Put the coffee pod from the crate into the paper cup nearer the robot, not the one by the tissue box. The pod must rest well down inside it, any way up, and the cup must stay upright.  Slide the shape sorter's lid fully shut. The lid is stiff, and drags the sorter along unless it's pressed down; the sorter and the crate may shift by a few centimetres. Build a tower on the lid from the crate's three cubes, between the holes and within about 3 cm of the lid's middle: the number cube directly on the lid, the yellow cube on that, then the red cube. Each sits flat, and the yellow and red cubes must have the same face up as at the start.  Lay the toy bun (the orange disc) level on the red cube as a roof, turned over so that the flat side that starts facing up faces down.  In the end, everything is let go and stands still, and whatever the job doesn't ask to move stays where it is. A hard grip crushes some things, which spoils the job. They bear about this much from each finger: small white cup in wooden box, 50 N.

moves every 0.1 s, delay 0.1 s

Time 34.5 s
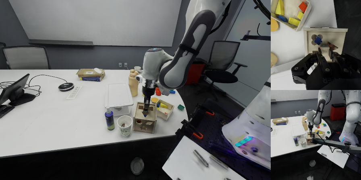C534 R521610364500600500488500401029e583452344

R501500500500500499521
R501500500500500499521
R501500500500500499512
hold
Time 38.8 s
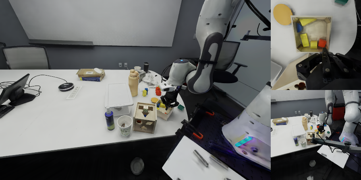C534 R562625379499600500578500437001e589459361

R499535498
R497537500
R495535502
R494530504
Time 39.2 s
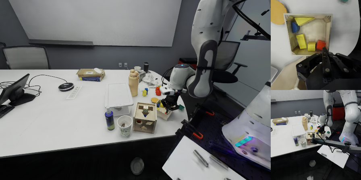C534 R563632378499600499579500439001e583465363

R494524504
R495516504
R495510504
R495506504
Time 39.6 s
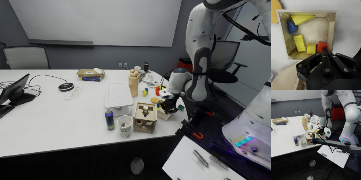C534 R563638378499600499579500439001e578471364

R495505504
R496505503
R498505501
R499505500
